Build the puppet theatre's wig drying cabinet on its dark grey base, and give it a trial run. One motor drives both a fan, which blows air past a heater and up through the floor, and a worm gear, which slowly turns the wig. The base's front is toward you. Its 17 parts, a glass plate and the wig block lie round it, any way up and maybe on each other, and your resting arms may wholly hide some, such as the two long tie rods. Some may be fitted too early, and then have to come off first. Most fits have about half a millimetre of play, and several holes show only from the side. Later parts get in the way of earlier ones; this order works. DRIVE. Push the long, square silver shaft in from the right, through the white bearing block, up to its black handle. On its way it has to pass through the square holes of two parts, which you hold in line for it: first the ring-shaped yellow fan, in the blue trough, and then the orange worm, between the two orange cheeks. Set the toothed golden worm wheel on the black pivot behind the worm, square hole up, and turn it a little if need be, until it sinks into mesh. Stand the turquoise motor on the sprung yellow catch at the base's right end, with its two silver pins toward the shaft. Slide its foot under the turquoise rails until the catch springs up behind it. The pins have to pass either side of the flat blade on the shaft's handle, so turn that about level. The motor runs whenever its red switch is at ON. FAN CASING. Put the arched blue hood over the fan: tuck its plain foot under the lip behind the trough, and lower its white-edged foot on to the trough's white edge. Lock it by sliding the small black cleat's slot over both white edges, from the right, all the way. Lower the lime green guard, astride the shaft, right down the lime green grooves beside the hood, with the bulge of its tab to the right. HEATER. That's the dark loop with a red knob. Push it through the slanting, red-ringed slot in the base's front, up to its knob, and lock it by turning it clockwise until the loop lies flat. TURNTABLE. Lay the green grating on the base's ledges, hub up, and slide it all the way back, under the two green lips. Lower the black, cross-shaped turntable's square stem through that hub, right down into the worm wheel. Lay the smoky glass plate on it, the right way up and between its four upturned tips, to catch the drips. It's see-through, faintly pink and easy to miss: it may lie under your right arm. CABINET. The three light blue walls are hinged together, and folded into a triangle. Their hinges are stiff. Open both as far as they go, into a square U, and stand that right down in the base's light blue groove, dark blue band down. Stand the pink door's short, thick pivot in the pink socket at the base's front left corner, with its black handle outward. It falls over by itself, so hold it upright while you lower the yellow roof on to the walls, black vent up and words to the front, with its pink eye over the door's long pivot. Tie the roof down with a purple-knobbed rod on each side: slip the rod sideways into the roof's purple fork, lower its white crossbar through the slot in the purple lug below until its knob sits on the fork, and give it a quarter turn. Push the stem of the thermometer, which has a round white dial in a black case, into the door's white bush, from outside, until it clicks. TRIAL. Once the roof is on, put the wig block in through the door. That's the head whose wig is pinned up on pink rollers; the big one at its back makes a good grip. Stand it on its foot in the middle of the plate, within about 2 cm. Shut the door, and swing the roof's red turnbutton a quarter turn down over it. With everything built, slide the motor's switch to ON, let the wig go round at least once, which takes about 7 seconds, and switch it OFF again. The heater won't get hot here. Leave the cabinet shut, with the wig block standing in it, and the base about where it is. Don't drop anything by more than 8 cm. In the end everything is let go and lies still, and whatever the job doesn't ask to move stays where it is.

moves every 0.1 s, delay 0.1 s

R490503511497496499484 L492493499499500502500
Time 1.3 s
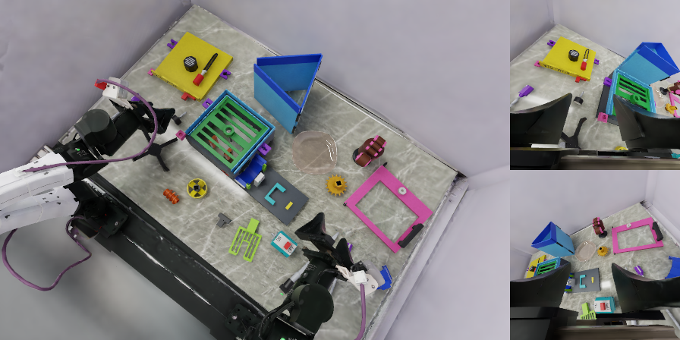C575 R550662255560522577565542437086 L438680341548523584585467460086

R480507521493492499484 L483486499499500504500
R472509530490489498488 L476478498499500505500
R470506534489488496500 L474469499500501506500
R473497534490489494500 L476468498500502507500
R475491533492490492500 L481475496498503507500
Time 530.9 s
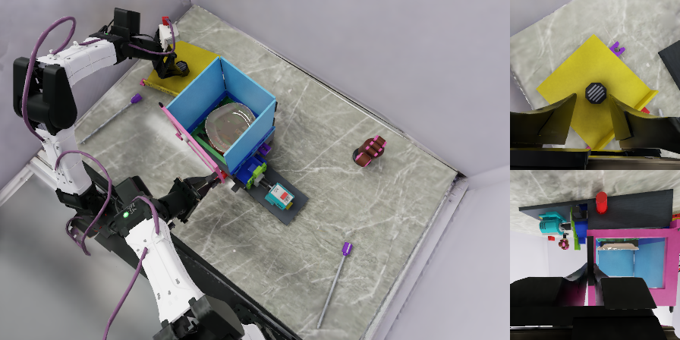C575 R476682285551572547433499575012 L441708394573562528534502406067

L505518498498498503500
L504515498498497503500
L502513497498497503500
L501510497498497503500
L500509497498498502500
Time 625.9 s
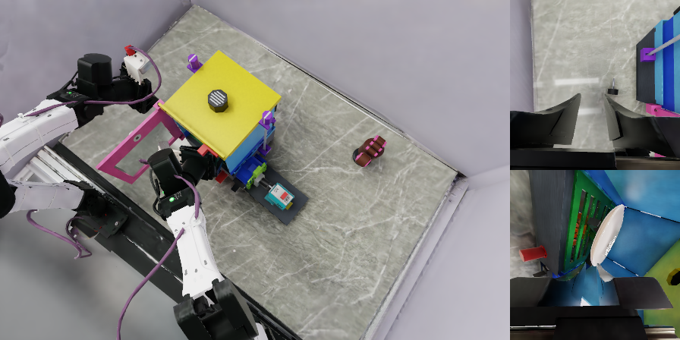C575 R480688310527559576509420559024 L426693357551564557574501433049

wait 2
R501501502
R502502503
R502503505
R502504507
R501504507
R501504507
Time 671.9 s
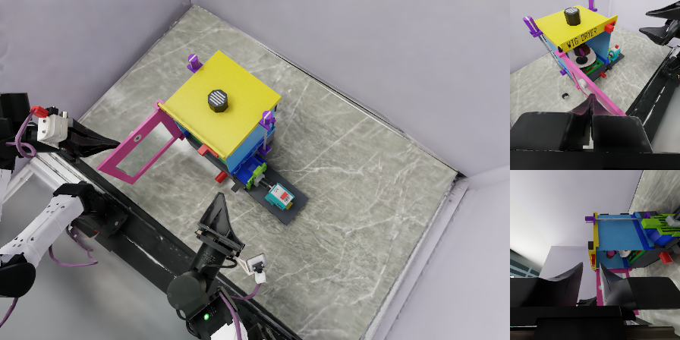C575 R489650270547501588499600500036 L425655301596525510509505401000

L521504496495488500500
L526501501495483499500
L529497506496478498500
L533495513497473497500
L534494521497468495500
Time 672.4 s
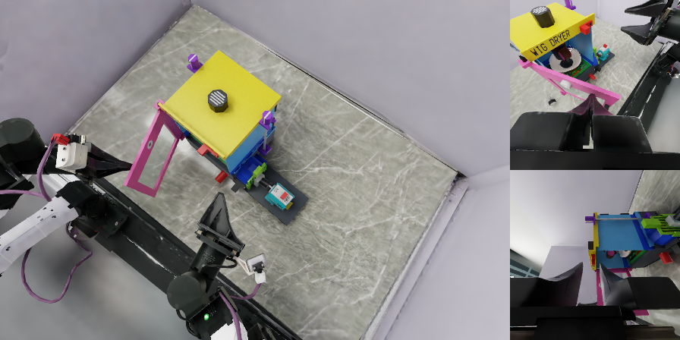C575 R489650270547501588499600500036 L435657288596529504503504400000

L536493530498465494500
L538493535498464494500
L539492537499465493500
L539489536500468491500
L539483533501471489500
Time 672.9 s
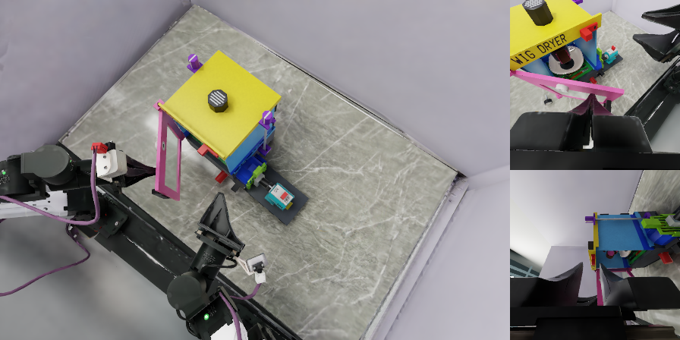C575 R489650270547501588499600500036 L447660287592534519519504402000

L539478531501474487500
L538472531502476485500
L535467530502479484500
L526467525501483483500
L521466522501485483500
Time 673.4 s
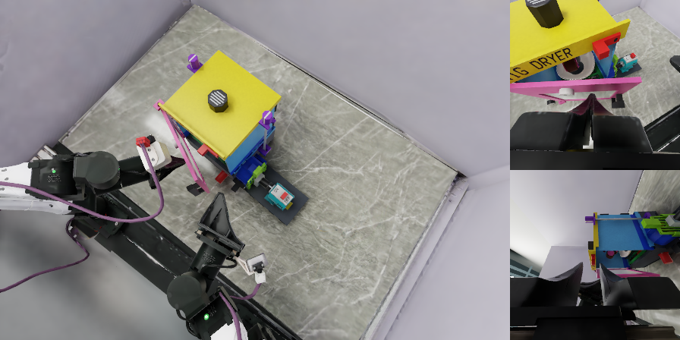C575 R489650270547501588499600500036 L462665295583538540540508409000

L518469521501486484500
L515472519501488486500
L513475518500489488500
L511476517500490488500
L509475517500490488500
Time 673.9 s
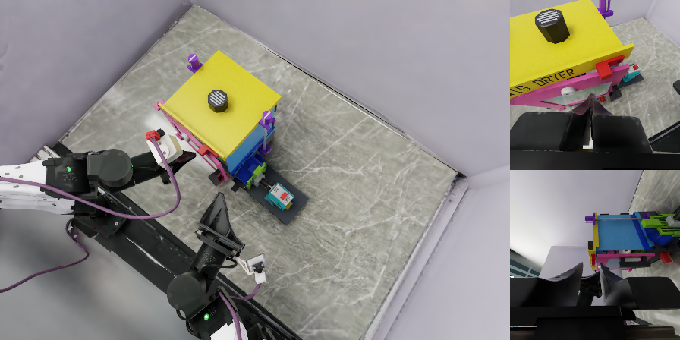C575 R489650270547501588499600500036 L468662299582534546547507412000

L507477517501490488500
L506477517501490488500
L506476516501491488500
L506475517501491487500
L505474517501491487500
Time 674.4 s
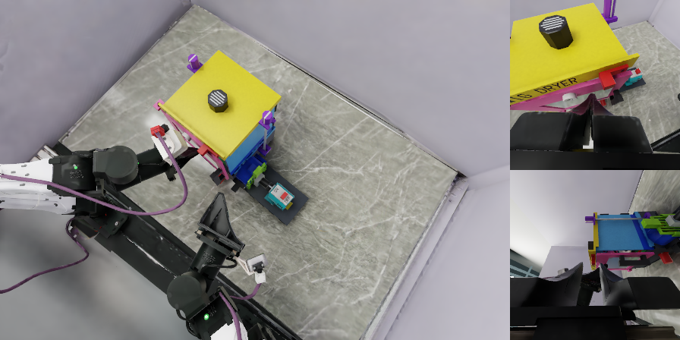C575 R489650270547501588499600500036 L470661301580533549550507414000

L504474515501491487500
L503476513501492488500
L503477511501493489500
L502478511501493489500
L502478511501493489500
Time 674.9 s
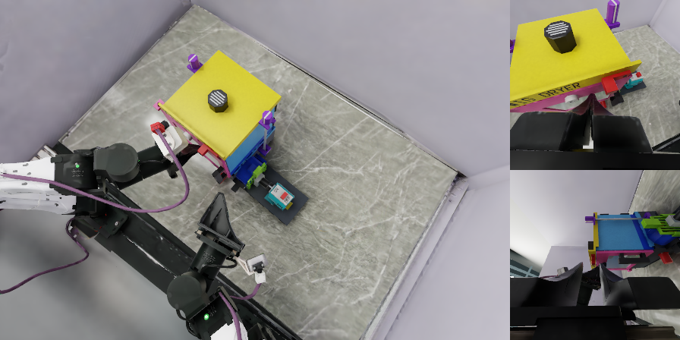C575 R489650270547501588499600500036 L471660303580532550551506414000

L502479511501493489500
L502480509501494490500
L501483507501495492500
L501484506501496493500
L501485505501497494500
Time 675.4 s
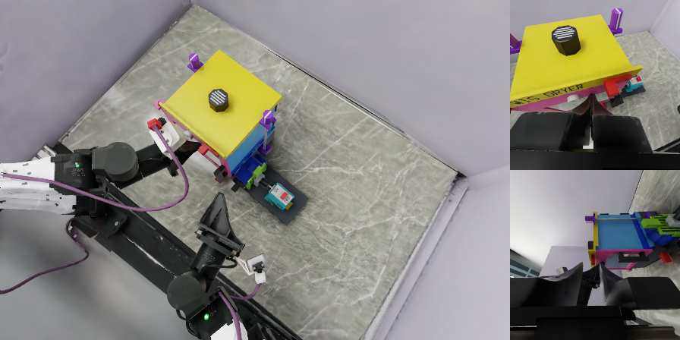C575 R489650270547501588499600500036 L471659304580529553555504416000

L501487505501497494500
L501487504502498495500
L501494501501499498540
L500500499500501500540
L499500500501500500540
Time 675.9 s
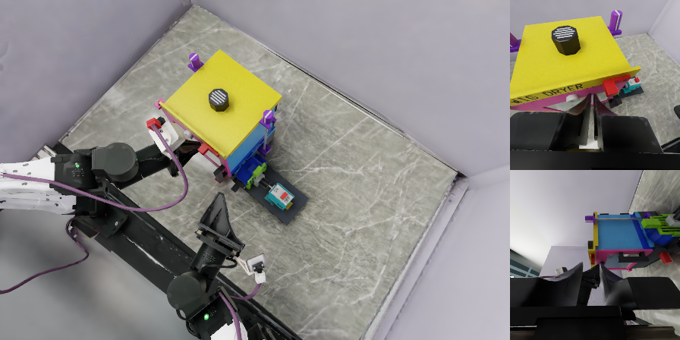C575 R489650270547501588499600500036 L472658302581529551553501415021

L494501510503496502526
R489500505500502500500 L487500504503495502522
R479500511500504500500 L480498500504493502513
R467499518500506501500 L468499496505492502500
R460491522502508502500 L461504486504494503500
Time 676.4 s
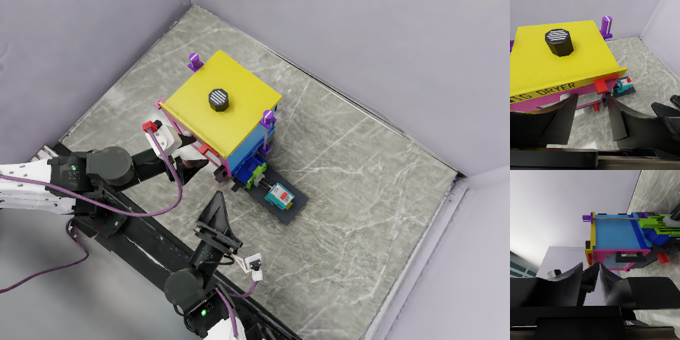C575 R486653272548502587501600497036 L472655300582525551553497415061

R468484520504509504500 L454521488502496507500
R479484518505510504500 L451541492500498512500
R487488516504510504500 L451556497499499517500
R490489515503509503500 L452562499498501519500
R490490516502508503500 L453561501498502519500
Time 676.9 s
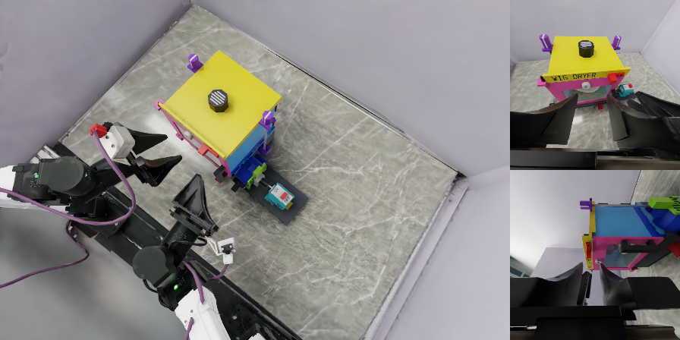C575 R476653280554502584501600498036 L458648299580514559560493420061

R491491516502508502500 L453561503497502519500
R494493511502506502500 L468556498497504520500
R495496511501506501500 L472554502496505521500
R497496512501506501500 L475554507495506522500
R495493516501507502500 L467554515495506522500
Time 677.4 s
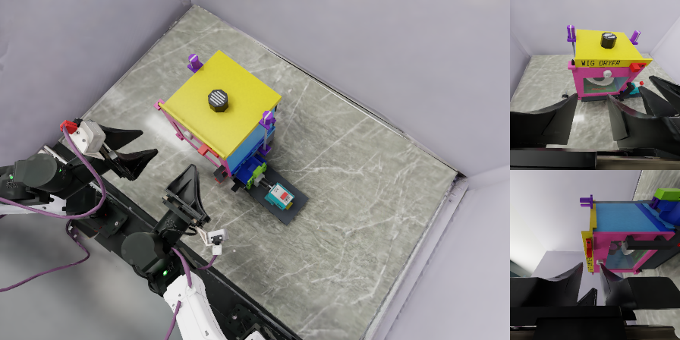C575 R473652286560501580500600499036 L442652304575513564565492425061

R495494513501505501500 L470555517495508521500
R498495507501504501500 L478556515493511521500
R501498503500503500500 L488561512491514521500
R501497502500503501500 L497567508489517519500
R501498502 L505572506489518516500
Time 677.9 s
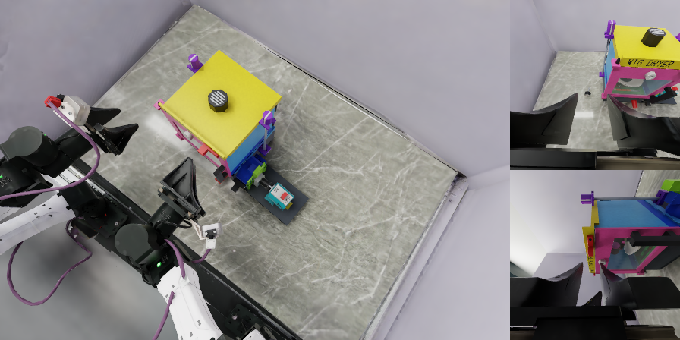C575 R471651289562501578499600500036 L426657322563518576577499436061

R500497502 L511571503489518513500
R500498502 L514568504491516509500
R500500501 L514562505493514506500
L512558506494512505500
L511557507494511505500
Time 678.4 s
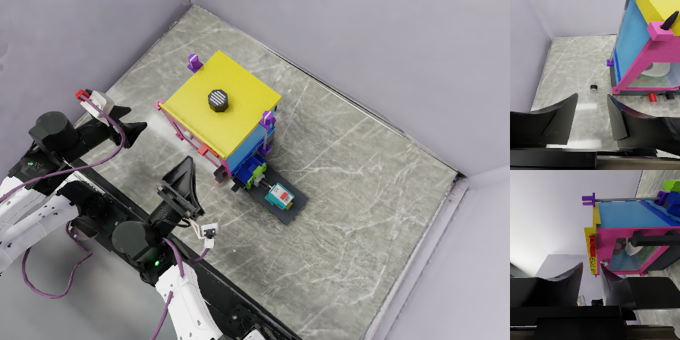C575 R471650290564501577498600500036 L425675331563529572574502433061

L510555508495510504500
L510553507495510503500
L512553504496510503500
L514547501497510502500
L514539495498510501500
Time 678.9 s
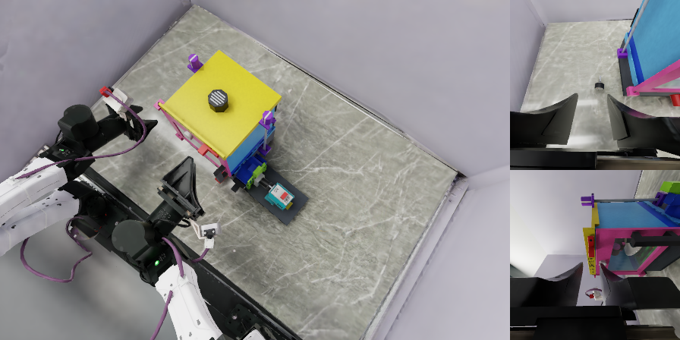C575 R471651290564502577498600499036 L426692340562535570575502433061

L514533492498509501500
L514530489498509501500
L514531487497509502500
L510531483495509502500
L509530482494508503500
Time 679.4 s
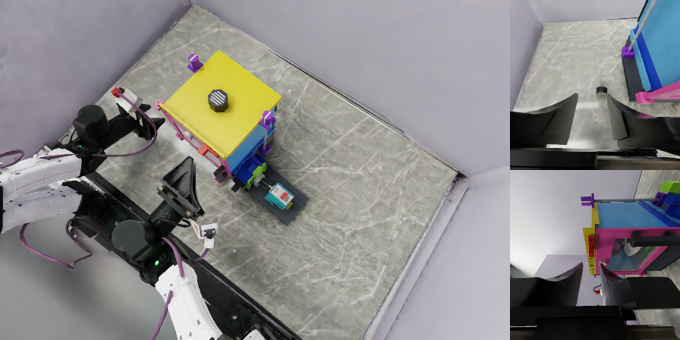C575 R471651290564502577498600499036 L429698345563532571574503433061

L508528481494508503500
L508532480493508503500
L508534480492508504500
L507535479492508504500
L507533479492507504500
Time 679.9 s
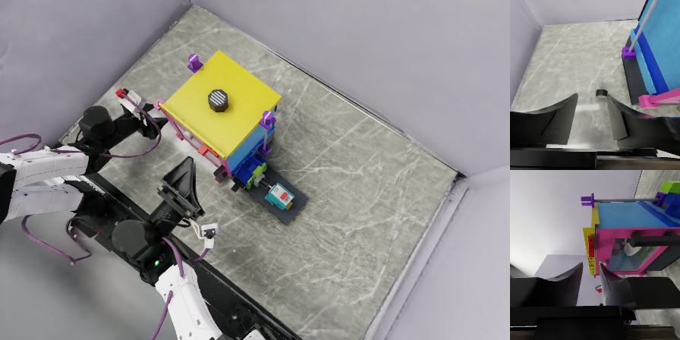C575 R471651290564502577498600499036 L431700346564530571574504433061

L505529478492507504500
L504527477492507504500
L503526476491507504500
L503527475491507504500
L502529475490508505500
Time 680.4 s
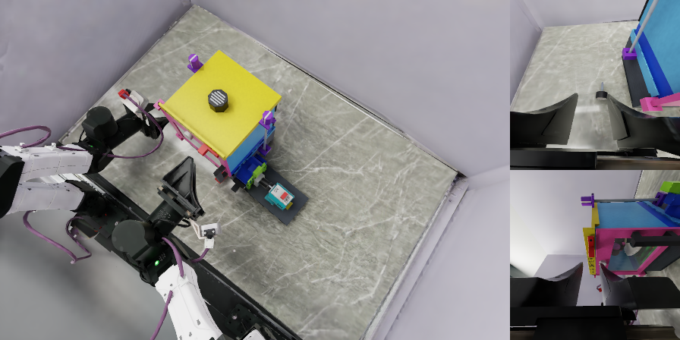C575 R471651290564502577498600499036 L432701347564528572574505433061

L502529474490508505500
L502527477490507505500
L503521482492506504500
L502514488494504503500
L500508494497503502500
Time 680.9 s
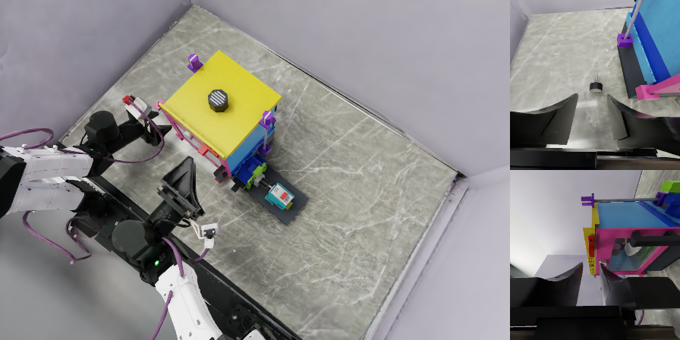C575 R471650290564501577498600500036 L432706342566534567570502429061

L499505498
L499501500
hold
L499498502
L499498502
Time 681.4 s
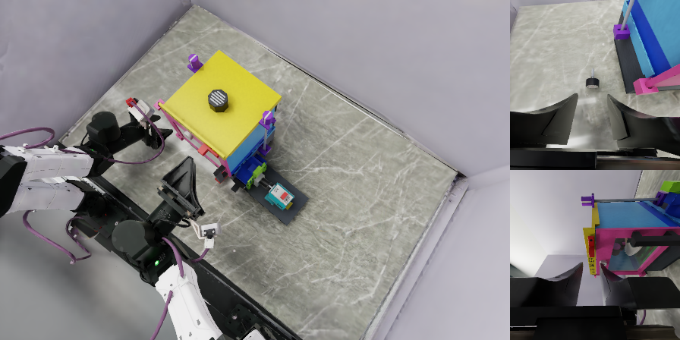C575 R471650290564501577498600500036 L433708340567537564568501427061

L500498502
L500498502
L500498502
L500498502
L500498501
L500498501
L500498502
L500498501
L500498501
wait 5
R503500504 L504506505
R507500509 L509512510
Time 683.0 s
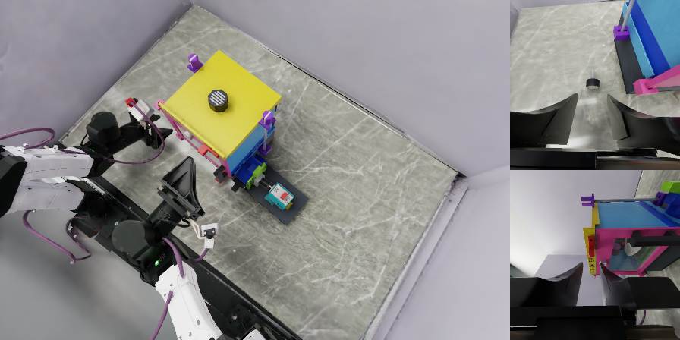C575 R471650290564501577498600500036 L433708340567537564568502427061

R510499513 L513516513499499500500
R510499514 L515511515
R506501511 L516496518504500497500
R504503511 L516490520506499495500
R504503510499498498500 L514491517505499496500
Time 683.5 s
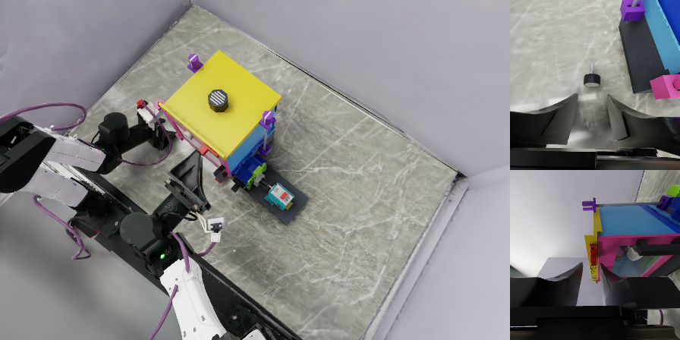C575 R475650293565501576497600501036 L434717342565542563569501427061

R504503511 L514495514503500496500
R503502508 L512495512502500497500
R500501505 L511494512502500496500
R499500503 L512495512502500497500
R499500502 L512498511502500497500
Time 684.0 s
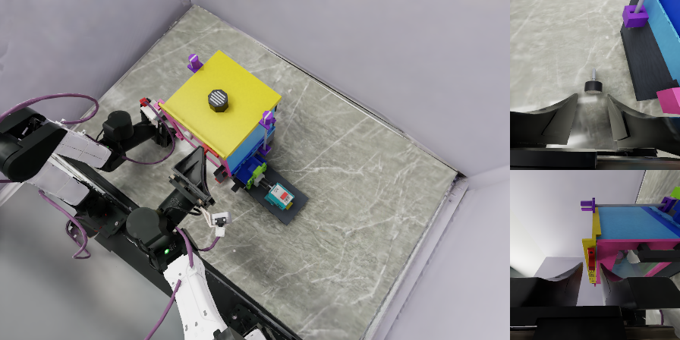C575 R477650295564501576499600499036 L436718345566540564569502428061

R499500502 L512498511501500497500
L510496509501500497500
L508496507
L507496505
L507496505
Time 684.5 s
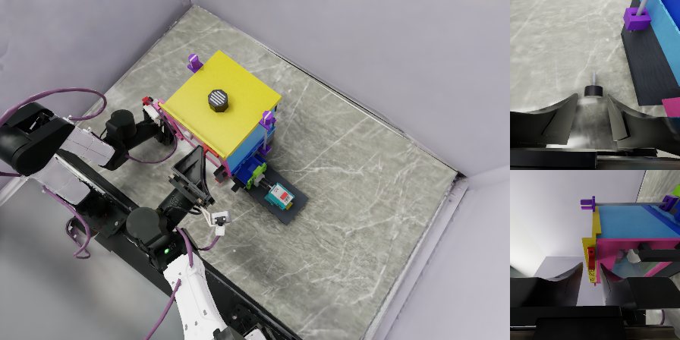C575 R477650296564501577499600499036 L438718346566539564569503428061

L507496505
L507496505
L506497504
L503500502
hold
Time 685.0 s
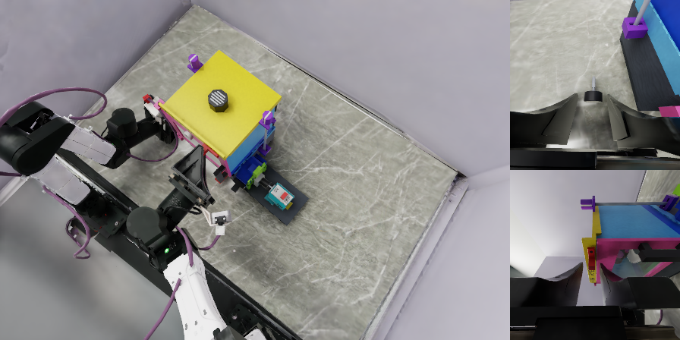C575 R477650296564501577499600500036 L439717348567537564569502428061

L500502499
hold
R500500500500500500471 L500501499500500500460
R500500500500500500471 L499501500500500500460
R500500500500500500480 L499501500500500500470
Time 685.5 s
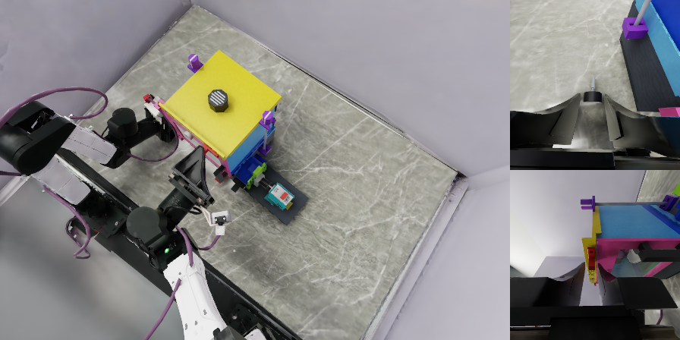C575 R477650296564501577499600499020 L440717348567538564569501428042

R500500500501501500495 L499501500500500500487
R500500499501500500495 L499500500500500500487
R500499499501500501495 L500501500500500500487
L500501500
L499501500
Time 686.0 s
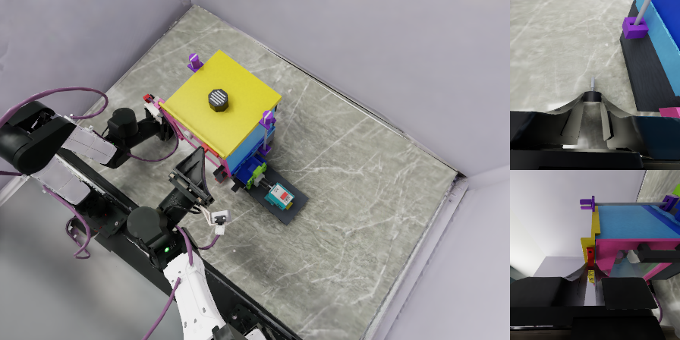C575 R477651296564501577500600500013 L440717348567537564569501428033

L499500499
L499501499
hold
R501501499495500494490 L499497499501500500490
R501502499490500488490 L499494499501500499490
R501504499485500482490 L498488497
